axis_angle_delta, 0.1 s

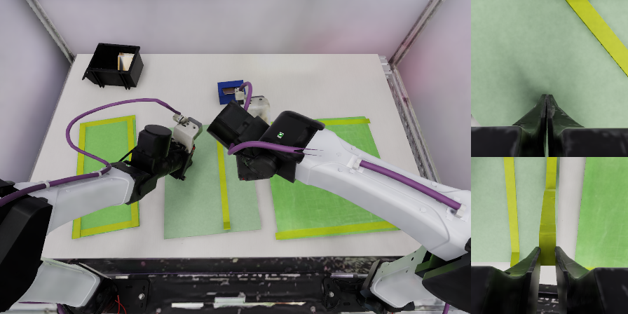R 253 -35 161, 49 4 -87, 11 -99 2, 16. L 339 131 23, 61 -41 -67, -56 -83 0, 0. Camera 3 8 709, 45 -1 -89, -1 -100 1

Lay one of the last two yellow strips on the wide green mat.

right position: 4.8 0.0 5.7; rotation: 0.13 -0.99 -0.02 13.8; gripper: 0.0
left position: -1.1 0.6 -1.5; rotation: 0.50 0.87 0.00 4.0
